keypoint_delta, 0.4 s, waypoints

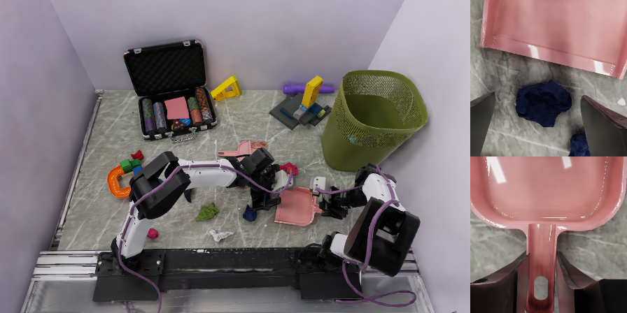R 319 900 345, -55 82 14, 24 -1 97, 26. L 139 913 401, 67 75 -3, -4 0 -100, 87. Camera 947, 2 85 52, 100 -3 0

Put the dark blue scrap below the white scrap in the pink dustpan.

R500500500506500525494501474 L496522496499501497498501506
